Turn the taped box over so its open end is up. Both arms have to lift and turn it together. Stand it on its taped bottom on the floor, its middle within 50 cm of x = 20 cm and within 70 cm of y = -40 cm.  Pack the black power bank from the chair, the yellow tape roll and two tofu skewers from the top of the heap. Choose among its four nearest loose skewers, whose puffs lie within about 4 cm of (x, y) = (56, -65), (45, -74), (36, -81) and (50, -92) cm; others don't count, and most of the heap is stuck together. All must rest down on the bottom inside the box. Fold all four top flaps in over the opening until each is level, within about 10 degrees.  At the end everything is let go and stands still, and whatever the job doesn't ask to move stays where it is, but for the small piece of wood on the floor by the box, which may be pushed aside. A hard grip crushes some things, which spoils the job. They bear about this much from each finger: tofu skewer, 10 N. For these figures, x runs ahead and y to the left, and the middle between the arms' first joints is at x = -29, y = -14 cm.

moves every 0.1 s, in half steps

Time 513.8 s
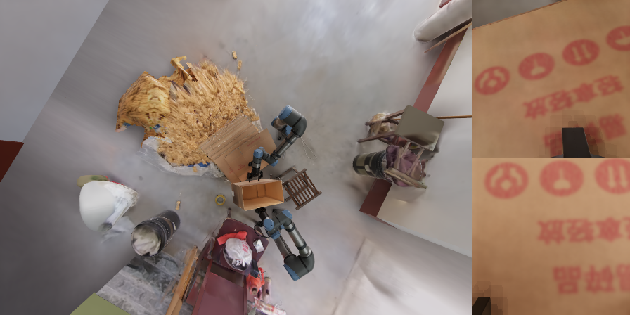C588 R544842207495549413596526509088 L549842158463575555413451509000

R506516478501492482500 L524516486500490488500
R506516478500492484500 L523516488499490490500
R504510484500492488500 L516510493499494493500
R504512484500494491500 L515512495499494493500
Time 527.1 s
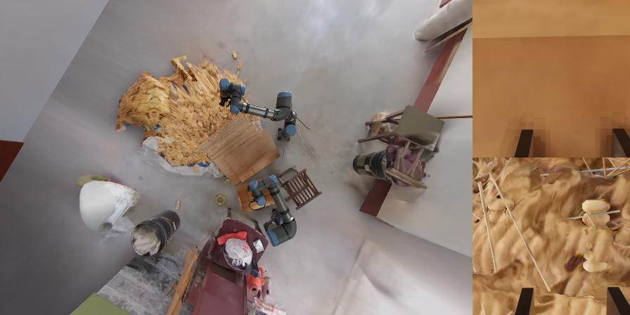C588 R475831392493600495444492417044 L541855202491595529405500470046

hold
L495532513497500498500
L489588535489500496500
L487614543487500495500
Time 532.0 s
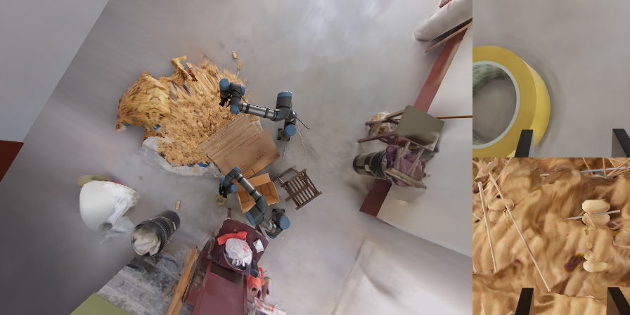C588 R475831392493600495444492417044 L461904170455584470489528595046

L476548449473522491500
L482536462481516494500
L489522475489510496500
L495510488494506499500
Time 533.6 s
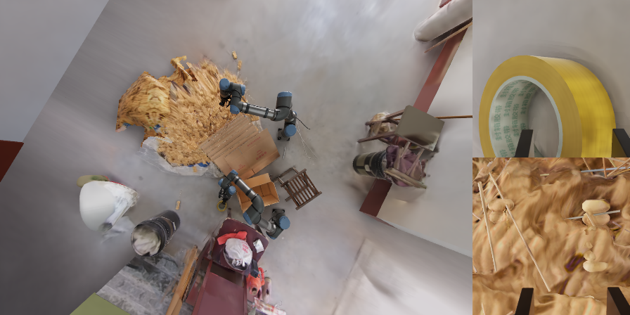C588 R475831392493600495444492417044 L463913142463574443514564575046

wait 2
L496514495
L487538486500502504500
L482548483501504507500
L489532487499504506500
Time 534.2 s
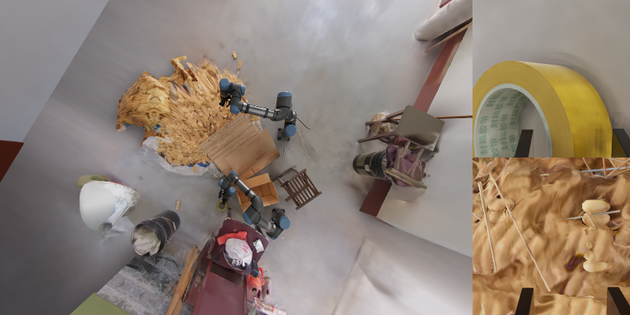C588 R475831392493600495444492417044 L461919140461573444514565575046

L496510495
hold
hold
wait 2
L500502500500500500493
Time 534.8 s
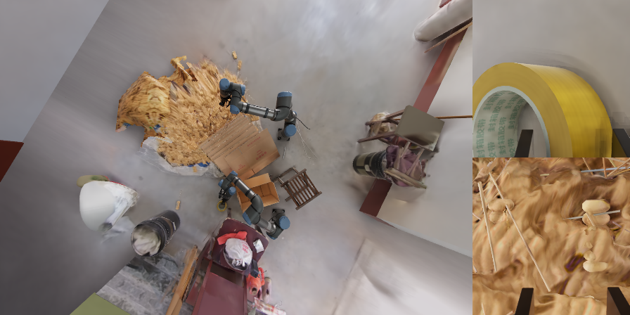C588 R475831392493600495444492417044 L461920140460573444514565575046

L502504501500500500493
L502506501500500500493
L502508501
L500506500
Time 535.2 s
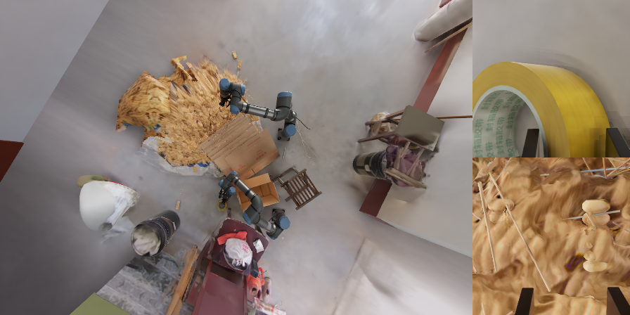C588 R475831392493600495444492417044 L461920139460573444514565575040

L500504500
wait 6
L501502503501500498461
L502502501501500498461
L502502501501500498461
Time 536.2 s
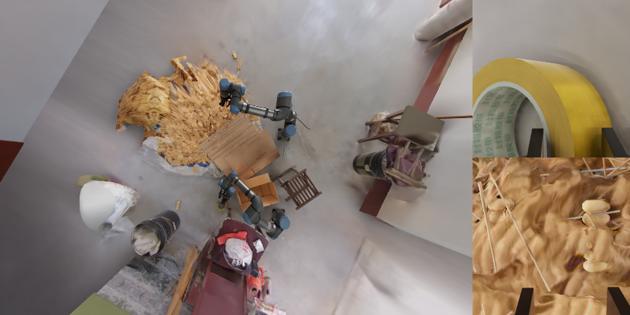C588 R475831392493600495444492417044 L461920139460572444514565574035

L503502499502500501466
L502502501502500501466
L502502501502500501466
L502498501
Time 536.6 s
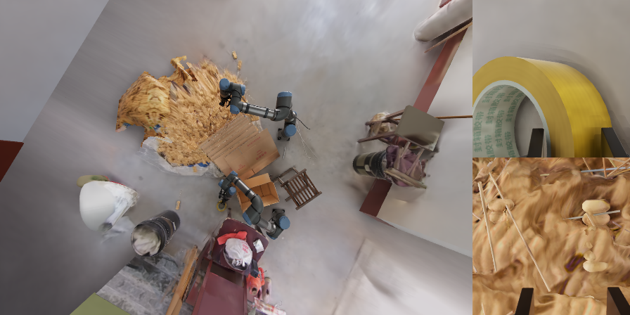C588 R475831392493600495444492417044 L461920139460573444514565575034

L502496501
L502492501
L500486500
L500482500
L500480500500500500469
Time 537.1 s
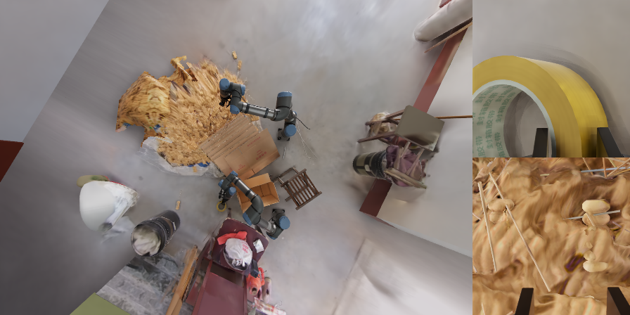C588 R475831392493600495444492417044 L461918139460573444514565575029

L500486500500498500471
L499490502500498500471
L499496502502500501471
hold
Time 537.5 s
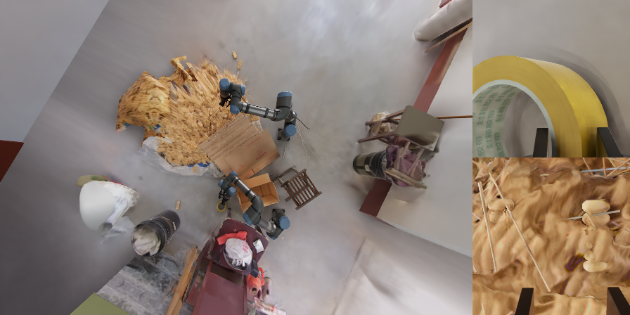C588 R475831392493600495444492417044 L461917139460573444514565575029

hold
L500496500
L500496500
hold
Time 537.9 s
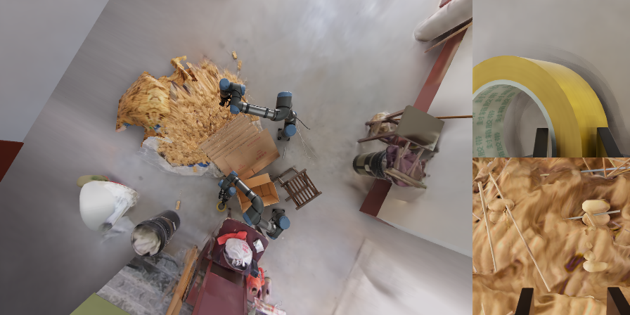C588 R475831392493600495444492417044 L461917140460573444514565575029

hold
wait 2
L497504537504510498490
L495508610507528495490
L495510642510538494490
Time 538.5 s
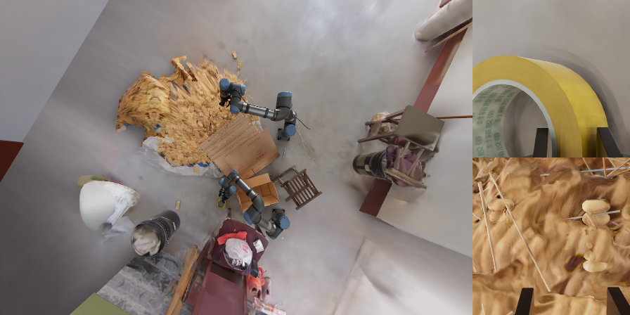C588 R475831392493600495444492417044 L460917150456575451522562575029

L499508594506526497490
L500506528503508499490
hold
hold
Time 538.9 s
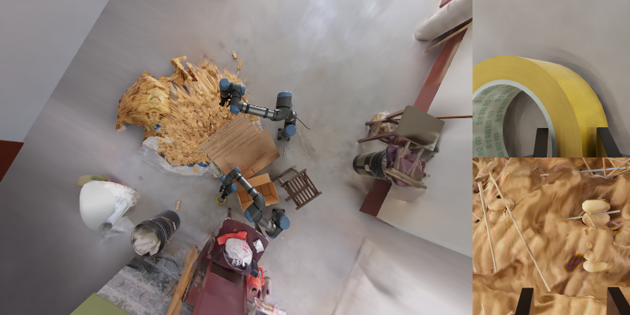C588 R475831392493600495444492417044 L460918158453577456528560575029

hold
L500500500500500500517
L500498500500500500518
L500498500500500500517
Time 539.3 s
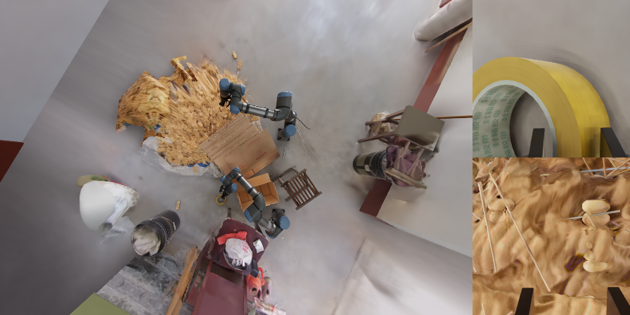C588 R475831392493600495444492417044 L460918158453577456528560575039

L500496500500500500513
hold
L500496500
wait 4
L495490504507492504500
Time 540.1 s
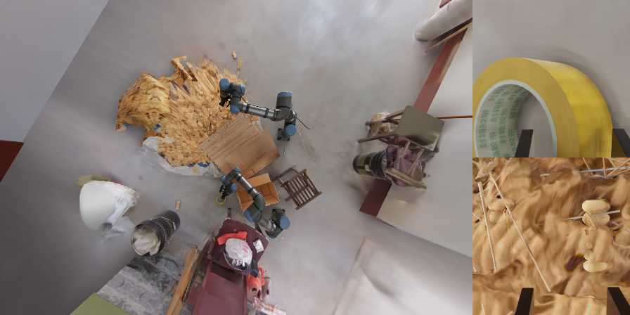C588 R475831392493600495444492417044 L460917158453577456528560575046

L484472512525476512500
L473454519541460521500
L474458517539464520500
L487476511521480512500
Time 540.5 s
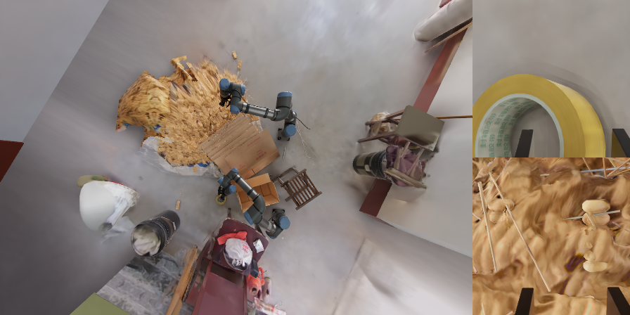C588 R475831392493600495444492417044 L456911161453580463506545589046

L496494502507494504500
hold
hold
hold
L495508497502496504500
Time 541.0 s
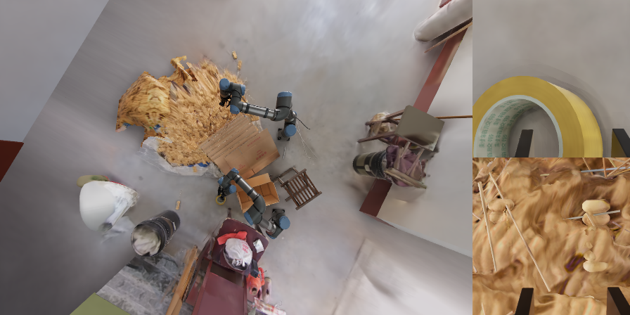C588 R475831392493600495444492417044 L456910161452580463504543590046

L487524490513482514500
L476544482523466525500
L470558476530454533500
L470556476529456530500
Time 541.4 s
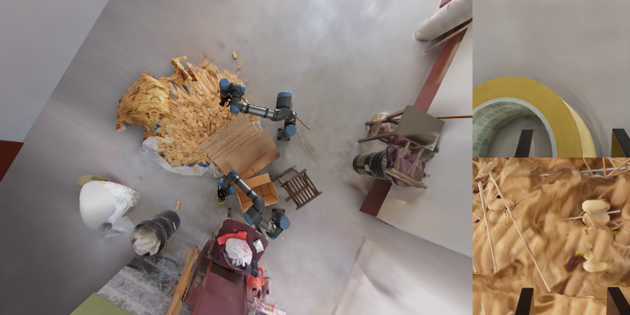C588 R475831392493600495444492417044 L452917158448577464479529593046

L481542480519468523500
L493522489510486510500
L500510496
L500506500
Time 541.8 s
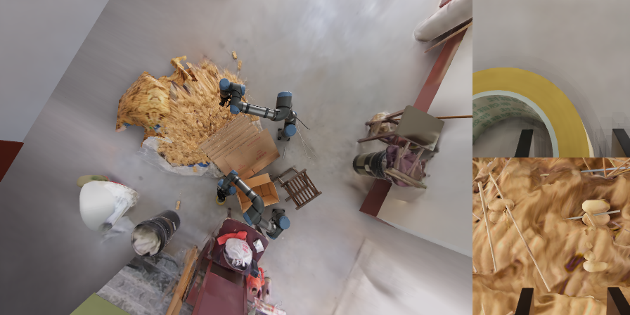C588 R475831392493600495444492417044 L450921157446576464468520592046

hold
hold
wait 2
L501502498498500499460
L501500498498500499460
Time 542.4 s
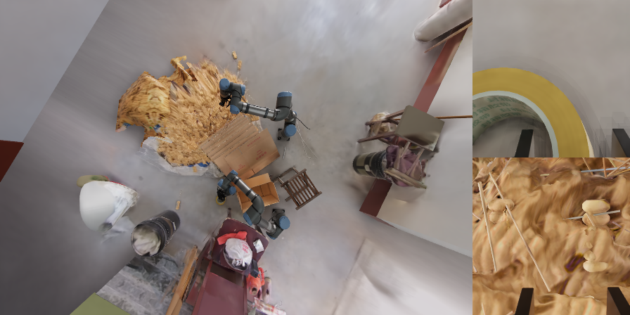C588 R475831392493600495444492417044 L450921156446576464468521592039

L500498500500500500460
L499498502500500500469
L499498502500500500473
L500498500500500500473
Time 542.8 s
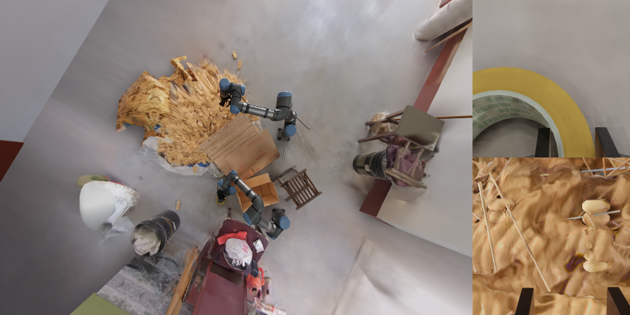C588 R475831392493600495444492417044 L450921157446576464468521592027

L500496500500500500473
L500494500
L500488500
L500486500
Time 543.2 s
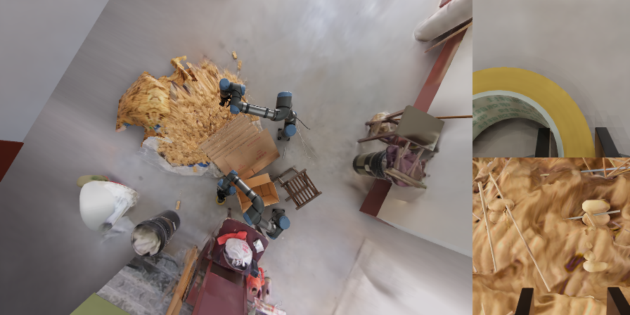C588 R475831392493600495444492417044 L450920156446576464468521592027

L500486500
L499492502
L499494502
L499496502
